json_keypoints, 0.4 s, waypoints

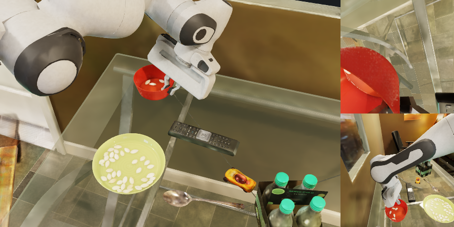R 566 335 75, -50 -15 -86, 63 -74 -24, 3. Camera 423 -406 801, 13 66 -74, 98 -19 0
{"arm": {"points": [625.2, 353.0, 177.8, 558.5, 344.0, 77.8, 572.9, 326.8, 72.4]}}

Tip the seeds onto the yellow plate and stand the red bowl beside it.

{"arm": {"points": [617.4, 346.2, 187.0, 555.7, 336.9, 83.9, 569.3, 323.1, 79.0]}}
